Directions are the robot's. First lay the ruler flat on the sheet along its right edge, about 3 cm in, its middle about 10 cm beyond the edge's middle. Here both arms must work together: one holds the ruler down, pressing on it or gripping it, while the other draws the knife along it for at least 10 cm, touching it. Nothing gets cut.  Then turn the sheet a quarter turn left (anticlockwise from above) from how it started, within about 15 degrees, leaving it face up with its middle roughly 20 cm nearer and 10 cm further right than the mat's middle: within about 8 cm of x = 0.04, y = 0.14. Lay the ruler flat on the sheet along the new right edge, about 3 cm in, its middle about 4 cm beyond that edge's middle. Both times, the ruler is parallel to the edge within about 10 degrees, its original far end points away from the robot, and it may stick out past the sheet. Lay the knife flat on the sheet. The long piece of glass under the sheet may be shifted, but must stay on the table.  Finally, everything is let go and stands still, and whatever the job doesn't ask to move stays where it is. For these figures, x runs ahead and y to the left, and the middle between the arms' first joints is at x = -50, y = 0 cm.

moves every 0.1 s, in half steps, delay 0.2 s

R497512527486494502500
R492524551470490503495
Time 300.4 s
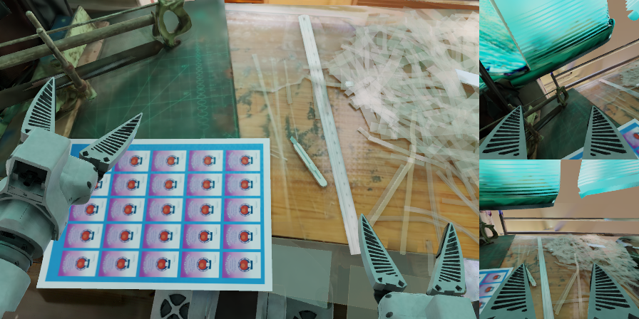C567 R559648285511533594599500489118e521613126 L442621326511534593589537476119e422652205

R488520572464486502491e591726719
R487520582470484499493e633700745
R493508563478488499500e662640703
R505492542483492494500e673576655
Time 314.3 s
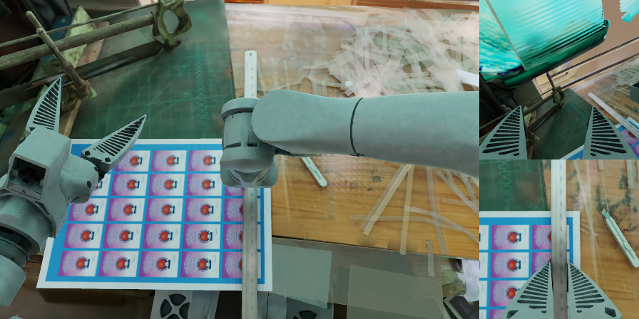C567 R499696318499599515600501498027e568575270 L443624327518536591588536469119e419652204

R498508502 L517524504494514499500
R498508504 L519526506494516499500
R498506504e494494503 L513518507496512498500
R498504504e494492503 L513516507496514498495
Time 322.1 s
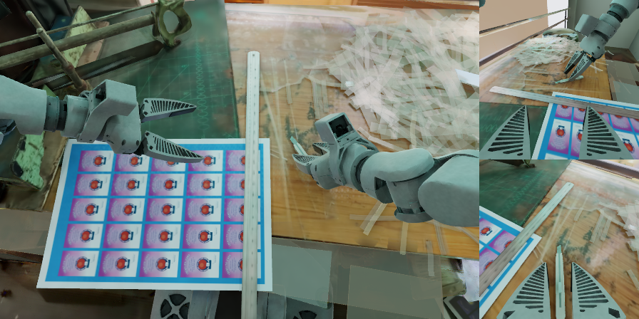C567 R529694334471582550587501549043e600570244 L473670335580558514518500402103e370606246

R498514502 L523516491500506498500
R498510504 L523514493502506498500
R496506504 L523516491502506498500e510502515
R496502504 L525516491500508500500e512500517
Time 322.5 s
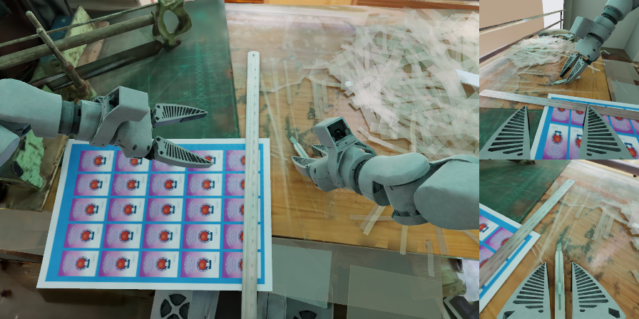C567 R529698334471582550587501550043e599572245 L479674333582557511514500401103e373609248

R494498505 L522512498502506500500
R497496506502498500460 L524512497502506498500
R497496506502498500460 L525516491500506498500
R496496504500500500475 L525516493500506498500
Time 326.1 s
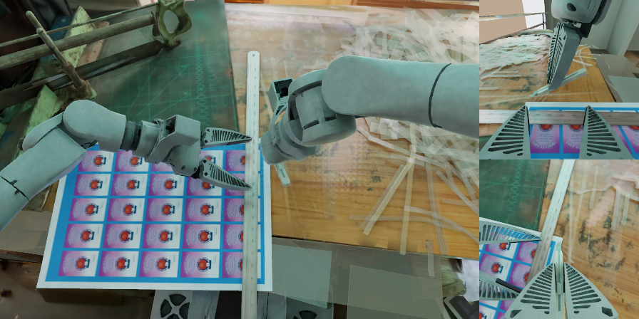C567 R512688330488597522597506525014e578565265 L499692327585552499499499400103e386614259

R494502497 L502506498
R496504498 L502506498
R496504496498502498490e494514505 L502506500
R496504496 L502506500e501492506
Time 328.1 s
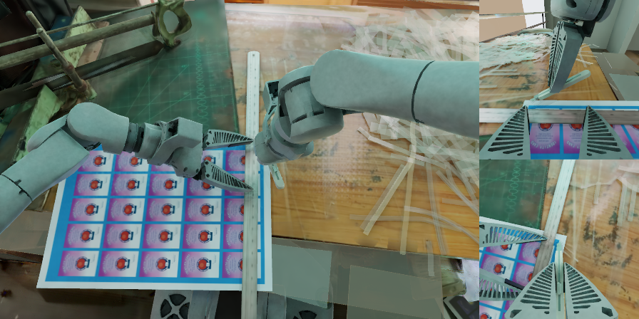C567 R509690329489598519597507522014e575568266 L499694327585552499499500400103e388614261

L498508498500502502500
L498508498
L500506500
L500508498
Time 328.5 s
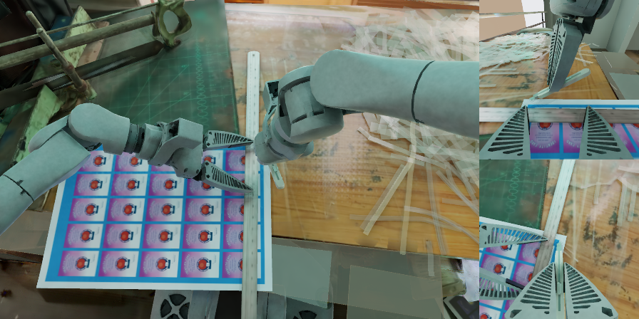C567 R509690329489598519597507522014e575568266 L499695327585553498498500400103e388614261

L500508498
L498508498
L498508498
L498508498
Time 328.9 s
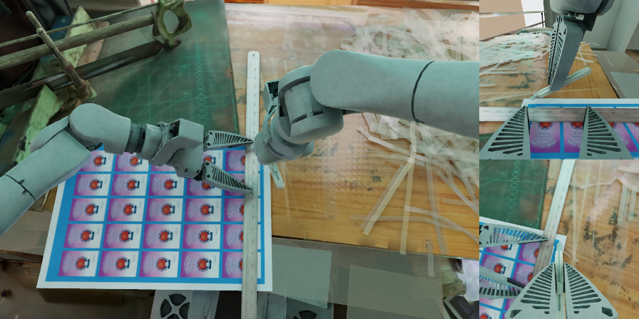C567 R509690329489597519597507522014e575568266 L499696327585553498498500400103e389614261

L500508496
L500508496
L500508498
L498510498
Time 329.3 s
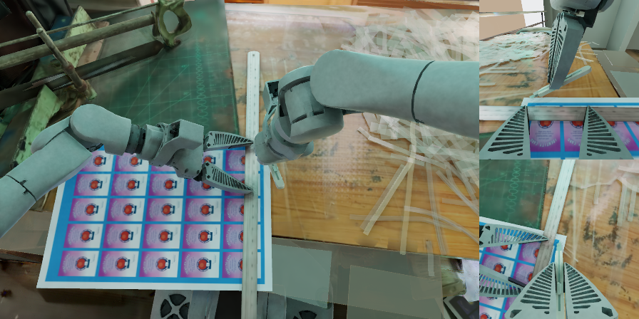C567 R509690329489597519597507522014e575568266 L499697327585553498498500400103e389615261

L498512496
L500500500500500500500
hold
hold
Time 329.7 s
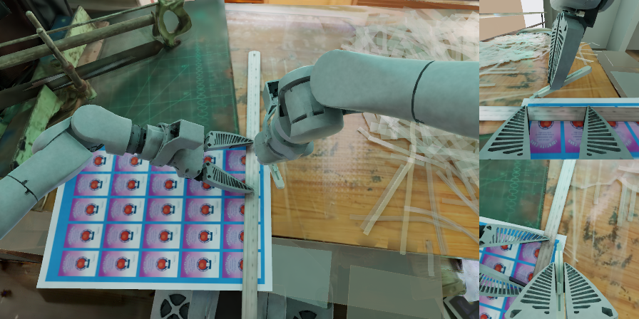C567 R509690329489597519597507522014e575568266 L500697328585552498498500400103e390615261

hold
L498504500
L498506500
L496508498
L496508498
L494510499
L494512499
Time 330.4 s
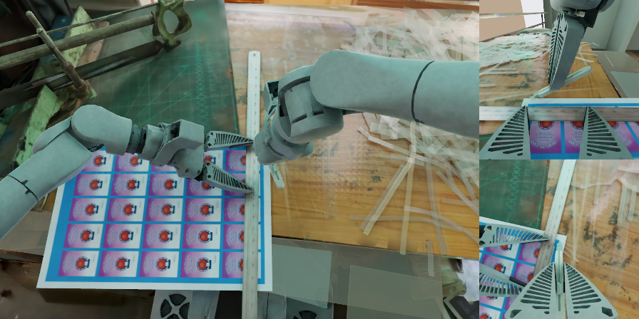C567 R509690329489597519597507522014e575568266 L500697328585552498498500400103e390615261

L494514499
L494514499
L494512499
L494512499
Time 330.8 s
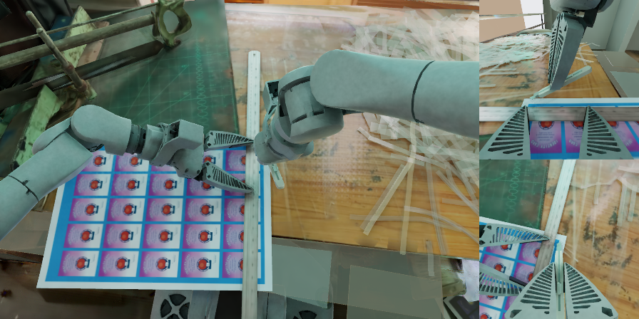C567 R509690329489597519597507522014e575568266 L500697328586551498498501400103e390615261

L494512499
L494512499
L494512499
L494512499
L494512499
L494512499
R502504500 L494512499
R504508502 L494512499
R504508502 L494512499
R502508500 L494512499
R502508498 L494512499
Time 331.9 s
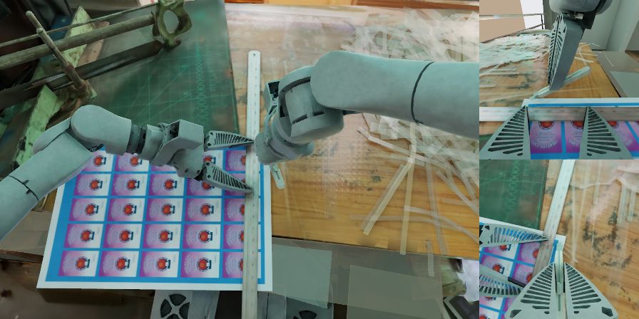C567 R510690330489597519597507522014e575568266 L500697328586551498498501400103e390615262

R502508498 L494512499
R502506498 L494512499
R502508498 L494512499
R502508498 L494512499
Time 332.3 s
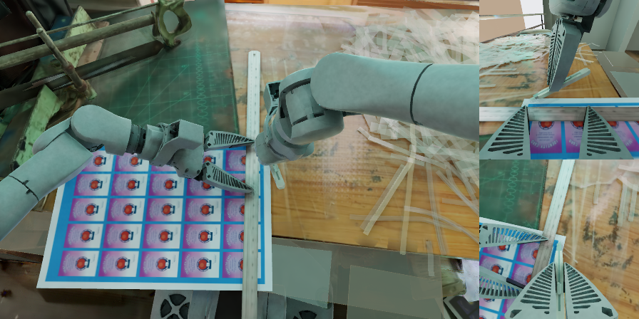C567 R510691330489597519597507522014e575569266 L500697328586551498498501400103e390615262

R502508498 L494512499
R504508498 L494512499
R504508498 L494512499
R504508498 L494512499
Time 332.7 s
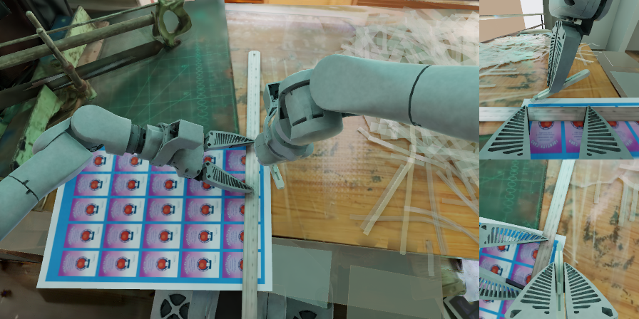C567 R510692330489597520597507522014e575569266 L500697328586551498498501400103e390615262

R502508498 L494512499
R502510498 L494512499
R502510496 L494512499
R500500500 L494512499
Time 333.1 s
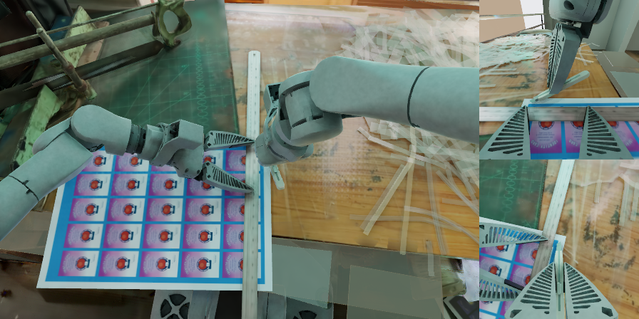C567 R510693330489597520597507522014e575570266 L500697328586551498498501400103e390615262

R500500500 L494512499
L494512499
R500502496 L494512499
R495502494 L494512499
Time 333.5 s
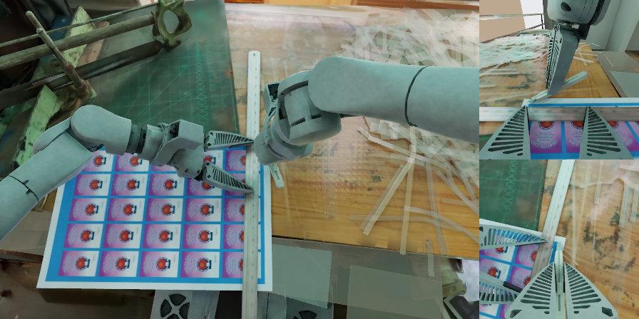C567 R510693331489597520597506522014e574570267 L500697328586551498498501400103e390615262

R493502493 L494512499
R491502493 L494512499
R491502493 L494512499
R491502493 L494512499
R493500493 L494512499
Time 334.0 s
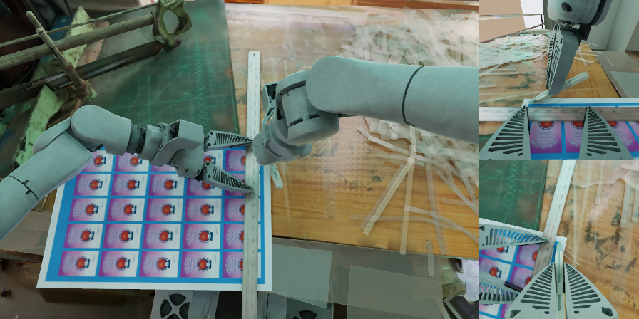C567 R509693331489597520597506522014e574570267 L500697328586551498498501400103e390615262

R495500494 L494512499
R496500496 L494512499
R498500496 L494512499
R498500496 L494512499
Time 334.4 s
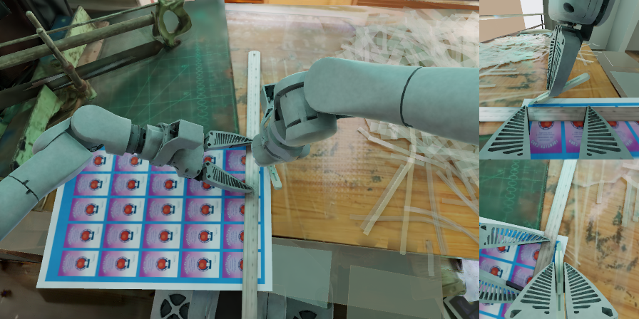C567 R508693330489597519597507522014e573570267 L500697328586551498498501400103e390615262

L494512499
L494512499
L494512499
L494512499
R498502496 L494512499
R495502494 L494512499
R495502494 L494512499
R493500493 L494512499
R494500485 L494512499
R494500479 L494512499
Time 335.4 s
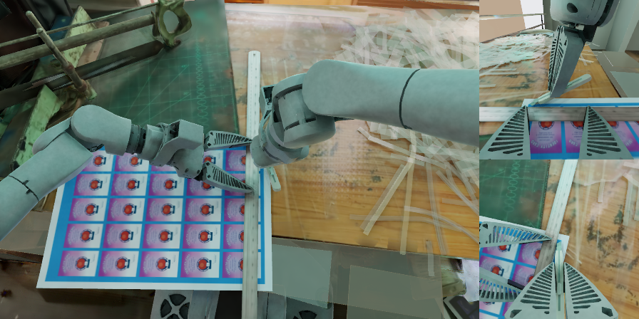C567 R508693329489597520597506522014e574570267 L500697328586551498498501400103e390615262

R495500476 L494512499
R496498478 L494512499
R498498480 L494514499
R498498480 L494514499
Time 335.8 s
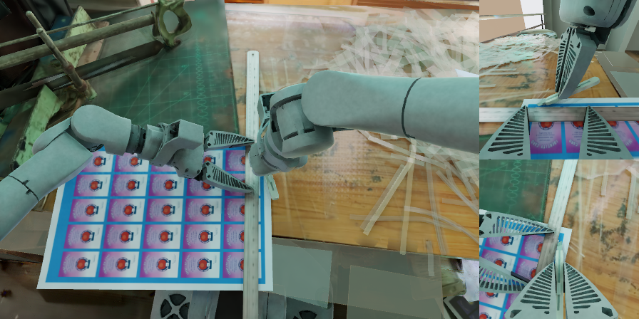C567 R507694325489598519597506522014e575570266 L500697328586551498498501400103e390615262

R500498480 L494512499
R500500480 L494512499
R500500480e517506490 L494512499
R500500480e517506490 L494512497
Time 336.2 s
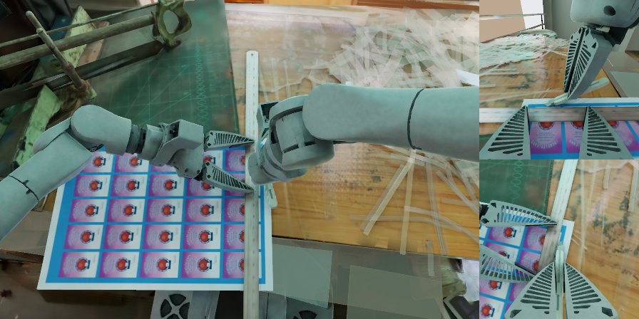C567 R507694320489598519597507522014e578569265 L500697328586551498498501400103e390615262

R500500482 L494512497
R498500482 L494512499
R500500482 L496514498
R500500482 L496514496
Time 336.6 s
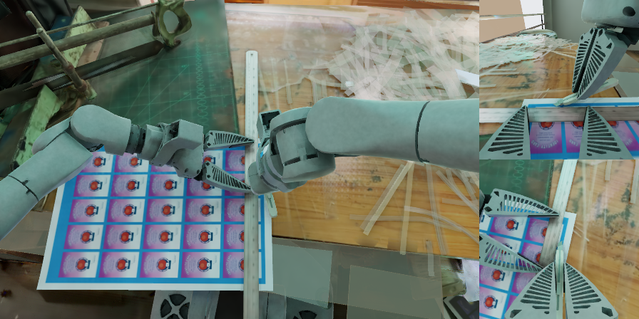C567 R507694316489598519597507522014e580570264 L500697328586551498498501400103e390615261

R500500480 L494512497
R500500480 L494512499
R500498480 L496514498
R500498482 L496514496
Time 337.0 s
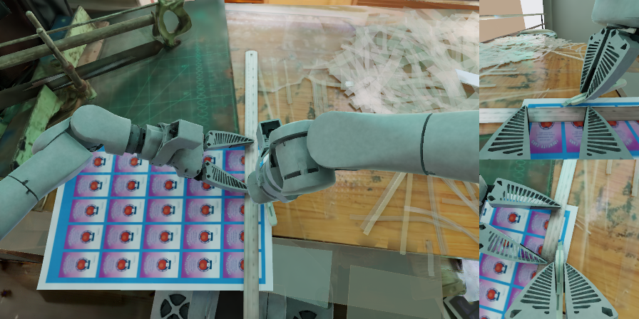C567 R506694312489598519597507522014e581570262 L500697328586551498498501400103e390615262

R500500482 L494512497
R498500484 L494512497
R498500482 L496512496
R500500480 L496514496
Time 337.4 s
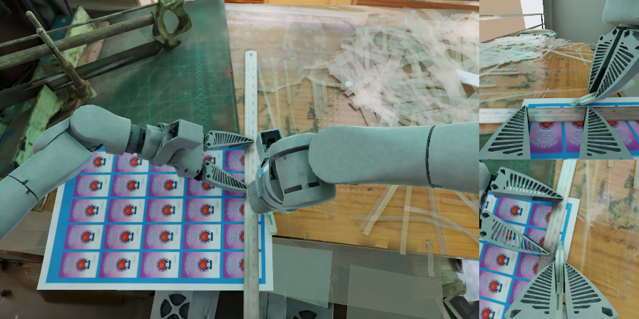C567 R506694307489598519597507522014e583570261 L499697328586551498498501400103e390615262

R500498480 L496514496
R498498480e504484498 L496512496
R498500482e502482498 L496514496
R498498482 L496514496
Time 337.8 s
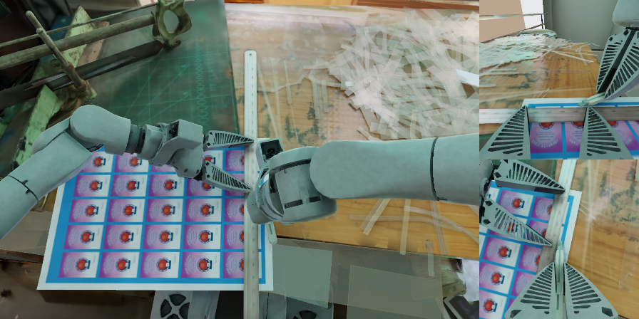C567 R506695302489598519597507522014e584569260 L499697328586551498498501400103e390615261

R498498480 L496512496
R498498480 L496514496
R498498484 L496514496
R498500486e498482500 L496512496
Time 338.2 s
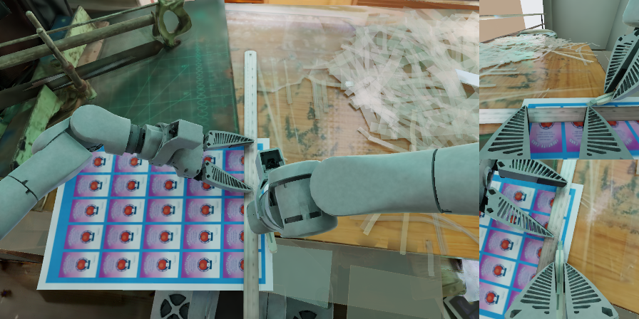C567 R506695298489598519597507522014e585568260 L499697328586551498498501400103e390615261

R497500490e496480502 L496514496
R497498494 L496514496
R497498494 L496512496
R497498492 L496514496
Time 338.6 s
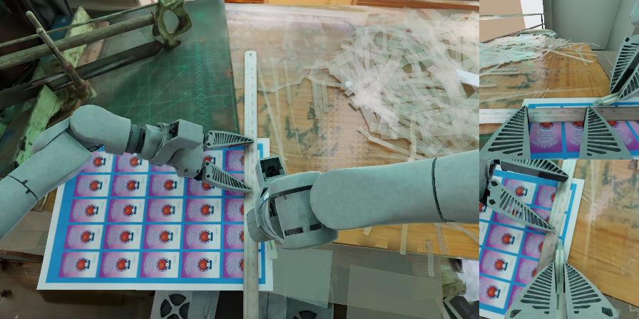C567 R506695296489598519597506522014e585566260 L499697328586551498498501400103e390615261

R497498490 L496514496
R497498490e496482502 L496512496
R498498496e494482503 L496512496
L496514496
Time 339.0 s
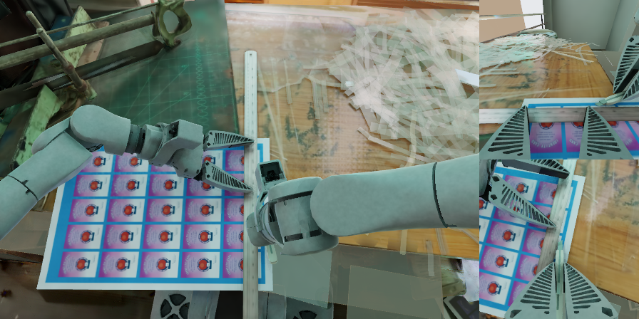C567 R506695294489598519597506522014e585566260 L499697328586551498498501400103e390615261

R496498502 L496514496
L496512496
L496514496
L496514496
L496512496
L496512496
R498486504502500502490 L496508496
R498474504 L496502496
R499468508504500502490 L496498498
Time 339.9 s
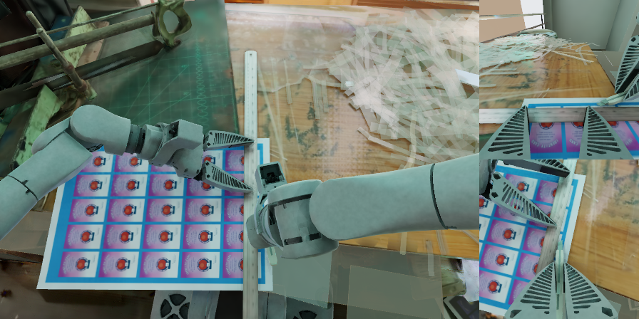C567 R506695293489598519597506522014e584564260 L499697328586551498498501400103e390615261

R499472510 L498496498
R489482513506500499490 L498494500
R480490516508500499490e476486515 L498492500
R472496515508500499490e470486520 L498490502
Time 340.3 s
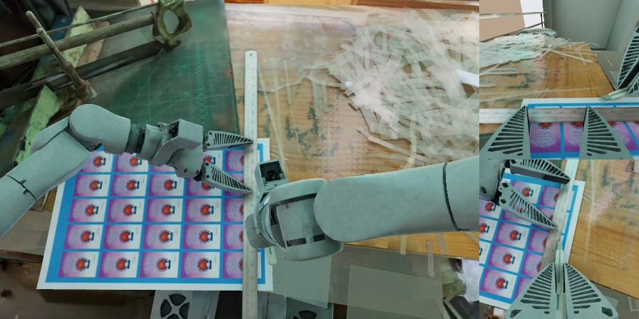C567 R505690293488597520597507522014e585561259 L499696327585552498497500400103e389615261

R474498515508500499490 L498490502
R474498515508502499490 L498490502
R481498510506500499490 L498492502
R481500508506500499490e473488513 L498492502500498500495
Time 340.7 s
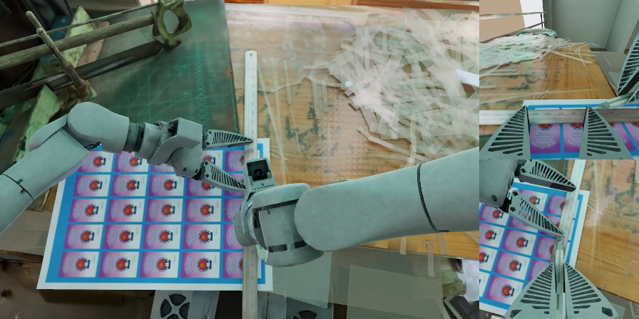C567 R500689296489596525597506522014e580560262 L499695327585553498497500400103e388614261

R477498513508500499490e468486516 L496490502500498500495
R474498515508500499490 L496490500
R473498513508500499490 L494492499
R471498513508500501490 L494492499
